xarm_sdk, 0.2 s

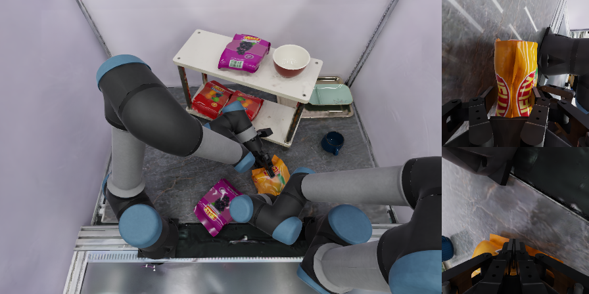R 121 -157 36, 30 -57 -76, -35 68 -64, 1. L 226 -109 71, -67 -46 -58, -47 -34 81, 48. Camera -160 32 947, 50 4 -86, 0 -100 -5
right.set_servo_cartesian([121.3, -156.5, 35.6, -139.9, 0.1, -152.4])
right.set_gripper_position(12)
left.set_servo_cartesian([225.9, -108.7, 71.1, 125.6, 0.6, -54.9])
left.set_gripper_position(476)

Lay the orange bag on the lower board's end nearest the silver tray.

right.set_servo_cartesian([114.1, -144.0, 54.3, -139.8, 0.1, -152.3])
right.set_gripper_position(0)
left.set_servo_cartesian([225.5, -107.9, 76.8, 125.7, 0.5, -54.9])
left.set_gripper_position(75)
